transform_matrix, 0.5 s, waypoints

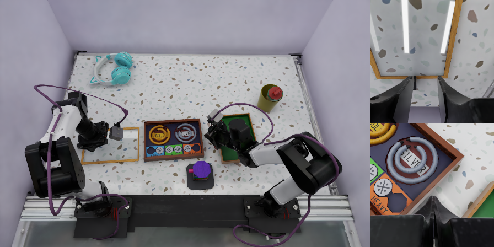R 280 -76 42, 58 68 -45, 76 -65 -1, 0. L 221 363 71, -1 -18 -98, -99 -10 3, 33. Camera -170 24 964, 48 -1 -88, 0 -100 1
right matrix: 0.301 0.757 0.579 0.280 0.335 -0.653 0.679 -0.076 0.893 -0.011 -0.451 0.042; gripper: 0.000
left matrix: 0.105 -0.994 -0.015 0.221 -0.979 -0.100 -0.180 0.363 0.177 0.033 -0.984 0.071; gripper: 0.033

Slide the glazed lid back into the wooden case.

right matrix: 0.297 0.755 0.584 0.280 0.330 -0.656 0.679 -0.077 0.896 -0.009 -0.444 0.042
left matrix: 0.068 -0.998 -0.013 0.238 -0.997 -0.068 -0.025 0.416 0.024 0.015 -1.000 0.069; gripper: 0.036
